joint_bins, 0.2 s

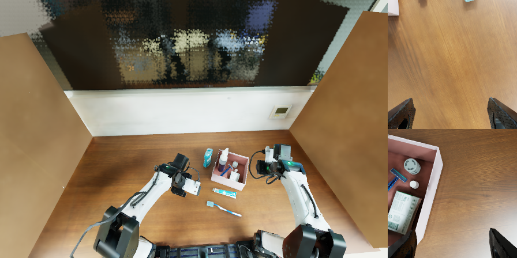R joints -16 74 64 -50 -3 -6, 315 -334 199, 50 -8 -86, -15 -99 1, 60. L joints -28 85 63 -52 13 84, 259 68 138, 14 -32 -94, -90 35 -25, 60. Camera -64 55 897, 70 -4 -71, -5 -100 1

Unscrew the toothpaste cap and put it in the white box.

128 128 128 128 128 128 155 146 122 130 114 133 147 156
